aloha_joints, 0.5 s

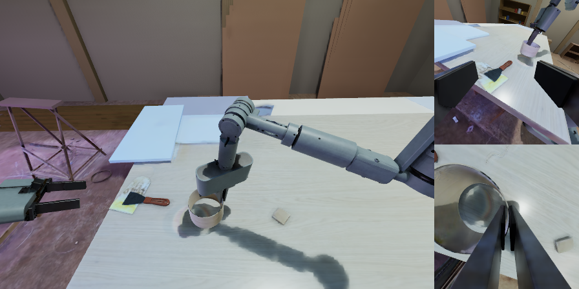R joints 29 92 13 -65 73 92 40, 661 -5 88, 16 7 -98, 43 -90 1, 5. L joints -94 21 108 -102 -25 -56 -53, 637 430 142, 37 -87 -33, -87 -45 21, 88. Base. Camera 302 -2 578, 80 1 -60, 0 -100 -2
[-1.635, 0.361, 1.893, -1.780, -0.445, -0.977, -0.918, 1.00, 0.503, 1.612, 0.220, -1.130, 1.268, 1.599, 0.690, 0.05, 0.000, 0.000, 0.000]

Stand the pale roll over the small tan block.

[-1.635, 0.361, 1.893, -1.780, -0.445, -0.977, -0.918, 1.00, 0.686, 1.337, -0.082, -1.319, 1.517, 1.396, 0.592, 0.00, 0.000, 0.000, 0.002]
